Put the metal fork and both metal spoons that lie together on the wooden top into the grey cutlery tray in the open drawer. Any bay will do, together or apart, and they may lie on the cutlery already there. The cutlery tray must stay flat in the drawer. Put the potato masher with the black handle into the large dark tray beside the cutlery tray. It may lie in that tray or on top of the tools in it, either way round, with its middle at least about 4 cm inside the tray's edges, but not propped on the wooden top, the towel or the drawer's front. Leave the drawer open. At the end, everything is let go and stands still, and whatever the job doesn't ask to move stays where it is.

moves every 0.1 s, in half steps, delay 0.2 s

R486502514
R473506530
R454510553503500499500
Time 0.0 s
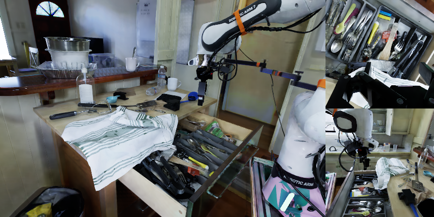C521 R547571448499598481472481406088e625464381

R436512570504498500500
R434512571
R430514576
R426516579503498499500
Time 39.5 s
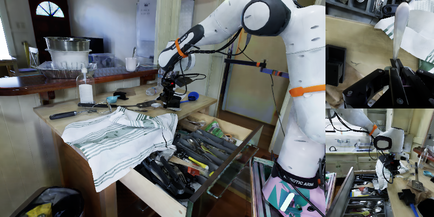C521 R514593492495600502445499417008e581476403

R582484478500518500492
R576484480500518500492
R578484481500516500492
R580482482500516500492
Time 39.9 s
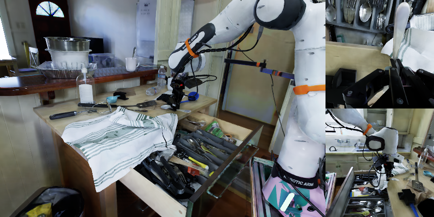C521 R527593489497600501438499421008e589472400

R575482484502516501492
R577486485502516501492
R579488484502514501492
R574490486502514501492
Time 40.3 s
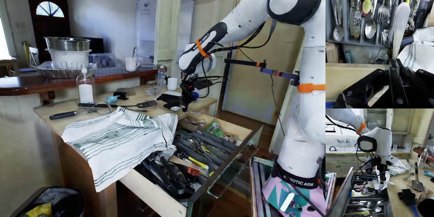C521 R540594485499600500433499426008e596469398

R575498489502512501492
R575506490504512501492
R569510493504510501492
R564524495504508501492
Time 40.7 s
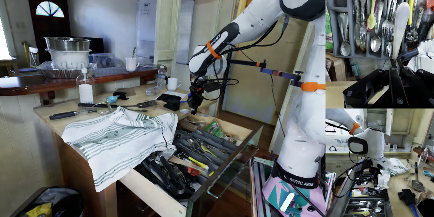C521 R552597481500600499430500429008e603467396

R560536495504506501492
R551538501504504501492
R542550503
R532560510
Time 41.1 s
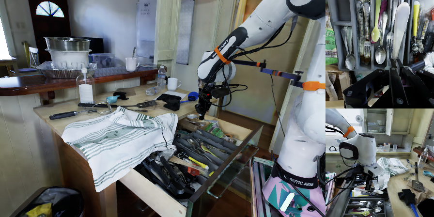C521 R561604476501600499427500431008e605466395

R524562516
R518574520
R513584522
R509582525
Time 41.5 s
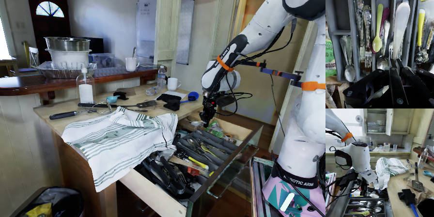C521 R565613473500600499428499431008e602467397

R505588526
R502588527
R499578530
R497570531
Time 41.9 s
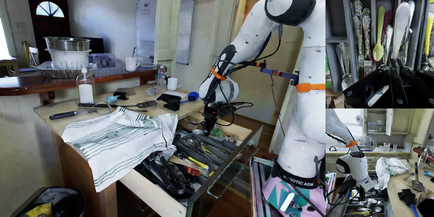C521 R568625472500600499427500431008e593471403

R493560536
R487550538
R485540539
R483536538
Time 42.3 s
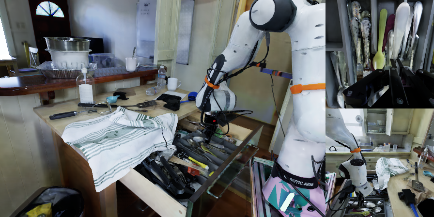C521 R570635471502600500428501431008e586476408

R483530538
R481528538502502505492
R482526536502502505492
R482522536
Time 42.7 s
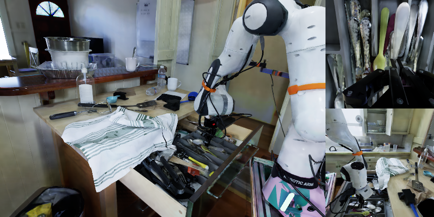C521 R570639471502600500428501431008e584479412

R482522536
R482524536
R482520534502500505514
R482516534502500505512
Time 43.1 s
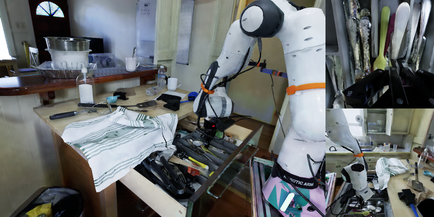C521 R570641471501600500428501431008e583480413

R482512534502502505511
R481508533
R481508531
R485508528
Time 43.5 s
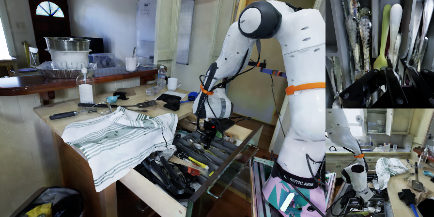C521 R569642472501600500428501431019e583481415

R490506520
R496506509
hold
R500500496
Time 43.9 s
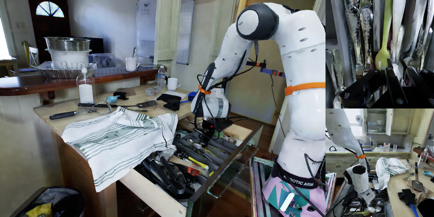C521 R568643476499600501427500432019e582482417

R500496496
R500494496
R500494496
R500494496
R500494496
R500494496
R500494496
R500494496
R500496496
R501496496
R502498494
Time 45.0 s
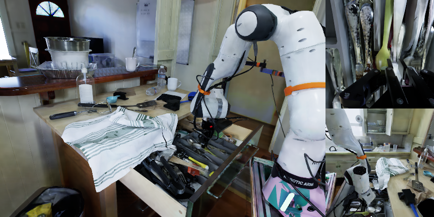C521 R567643476499600501427500431019e582483417

R502498494
R501498496
hold
hold
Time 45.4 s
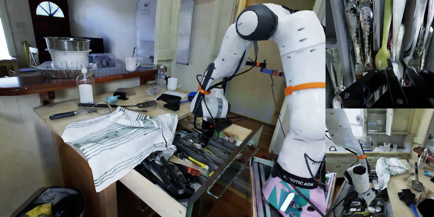C521 R567643475499600501427500431019e582482417

hold
hold
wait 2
R500482500500498500500
R499462502
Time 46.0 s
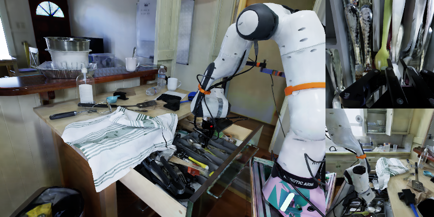C521 R568643475499600501427500431019e582482416

R497426501502494501500
R494396500501492503500
R484374496502490505500
R477362493502488505500
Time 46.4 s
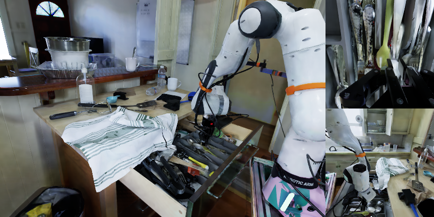C521 R568636477500600501429501430019e585478411

R466360493502486507500
R459362495502486507500
R448370501503486508500
R441376509504484506500
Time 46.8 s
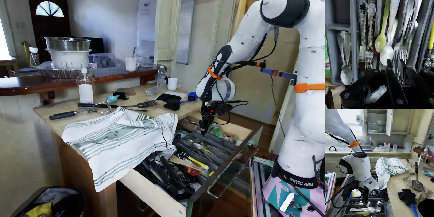C521 R562614477497600501435499424019e598469400

R423388521504484506500
R410398533507482505500
R404422542507484505500
R403444546506484502500
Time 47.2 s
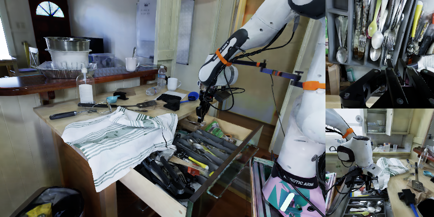C521 R552598478491600502441497419019e606466394

R412466543504484500500
R406482547504484500500
R401496551504484500500
R402506552504484500500
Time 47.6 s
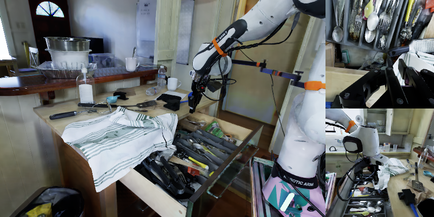C521 R542591481489599503446497416019e605466394

R398514552504482500500
R395518555504482501500
R400518553502484501500
R397520554502484501500
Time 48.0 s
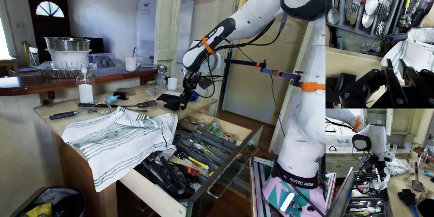C521 R529589485487599504452498412019e597468396

R393520555504482501500
R397522554504482501500
R393522553503482503500
R393524555501484503500
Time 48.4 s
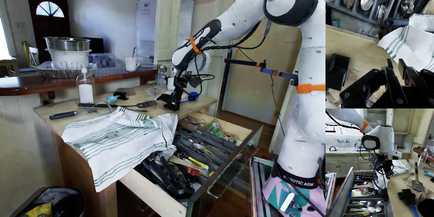C521 R515589490485599505459499409019e587472400

R398524552501484503500
R395526555501484503500
R393528555501484503500
R396530552501486503500
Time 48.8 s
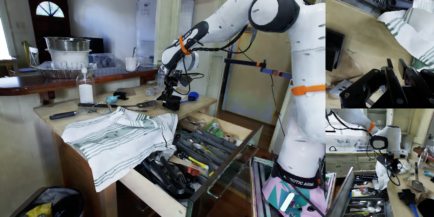C521 R503589495484599505466499406019e579478404

R393530553500486504500
R389532553500486504500
R394532551500486504500
R392534552500486504500
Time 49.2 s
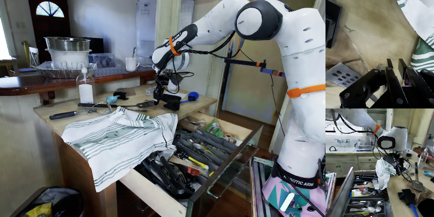C521 R492590499483598505470500405019e573483408

R388534551500486504500
R398534546499488504500
R403536544499488504500
R413536541498490506500
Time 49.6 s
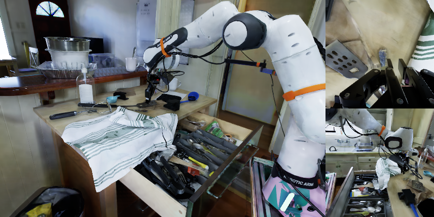C521 R480590504482598506475501403019e567491412

R420536540498492506500
R436536533498494506500
R443534529498494506500
R450534523498496506500
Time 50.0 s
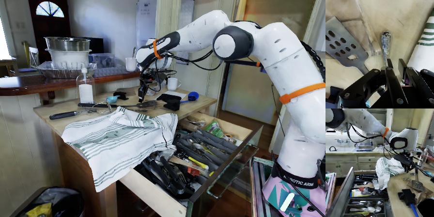C521 R471590508481598506479502402019e562499417

R452532520496496505500
R455532517496496505500
R459532516496498505500
R461534517
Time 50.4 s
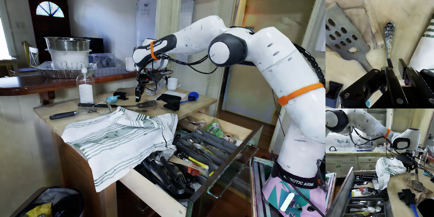C521 R467590510481598506480502402019e560503419

R462534515
R464534514
R470534512496500505500
R475534509496500505500
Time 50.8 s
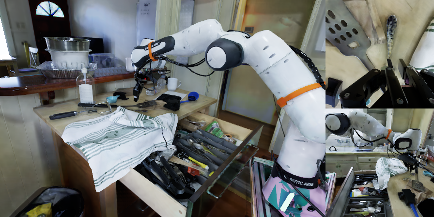C521 R464590511480598506481502402019e559506420

R479532509494500504500
R480532507494500504500
R483532506494500504500
R484528507
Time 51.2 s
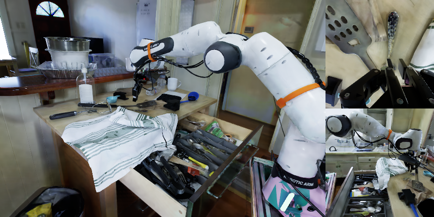C521 R463591511480598505482501402019e558509421

R487520506
R490508505
R494498500
R497492497
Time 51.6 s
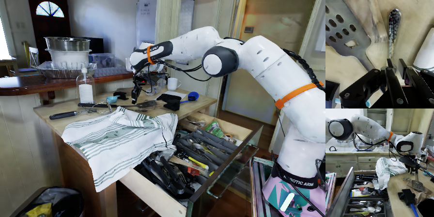C521 R461596512479598503481499402019e558513423

R501492496
R503496497
R506498496
R506500496
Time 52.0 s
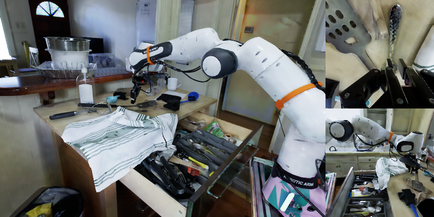C521 R460595512478598503482499402019e557514424

R506500496
R506500496
R506500496
R506500496
R503516497500502496500
R498532499499504491500
R496544500501504492500
R492554505503502493500
R489552511506500496500
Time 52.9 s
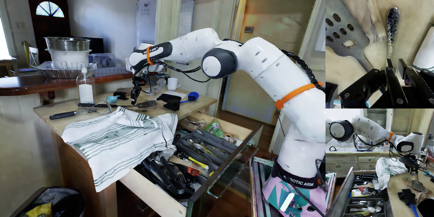C521 R461598511480598501480497402019e557515424

R490544515506500496500
R488534521507500498500
R485526522509500499500
R485520522508500501500
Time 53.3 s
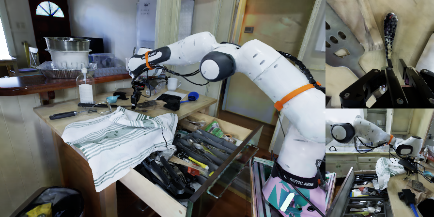C521 R462604509482598500480496402019e556517424

R487518523510500502500
R487516523510500502500
R487514523508500501500
R488514519508500501500
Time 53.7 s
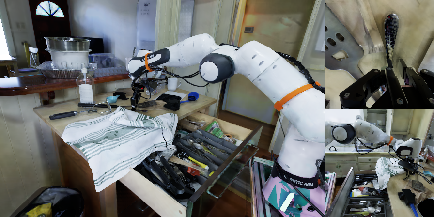C521 R462605510482598500480497402019e556518424

R488514519508500501500
R488512519508500501500
R488514519508500501500
R488514519508500501480
R488514519508500501480
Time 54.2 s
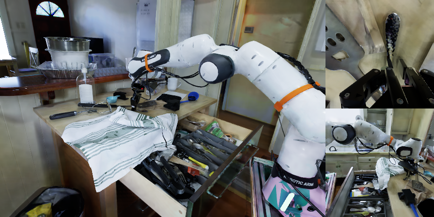C521 R462606510482598500480497402018e556518424

R488514519508500501483
R490514515506500500492
R494512510
R496512509
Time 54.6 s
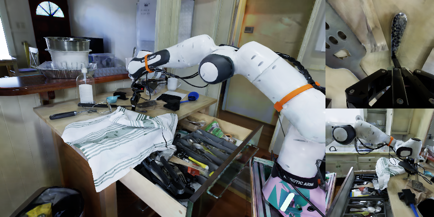C521 R460606511481598502480499402000e555519425

R500512506
R500512504
R503512503
R504512501
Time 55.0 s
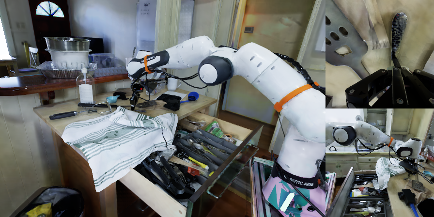C521 R460606512481598504480500402000e555520425

R504512501
R504500501
R504486501
R506464500
R506440500
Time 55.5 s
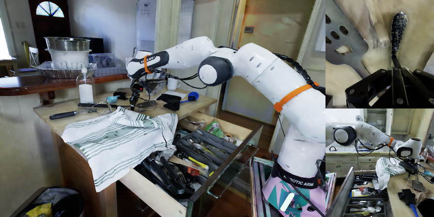C521 R459606512481598504480500402000e555521425

R507412498
R508388495
R513404490
R515426489495500496500
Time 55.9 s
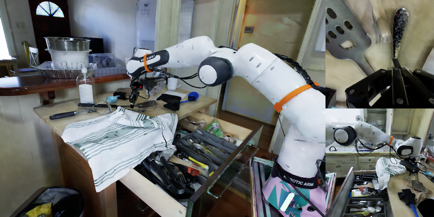C521 R458599514481598506480502402000e555520425

R518452488495500496500
R518468488495500496500
R518474488494500498500
R518474488494500498500
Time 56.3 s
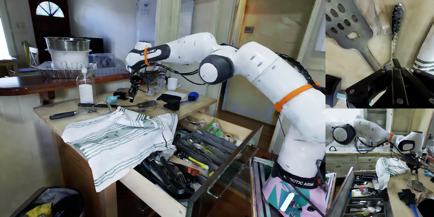C521 R458594514481598506480502402000e556519425

R515474489
R513478490
R510486491
R507496494
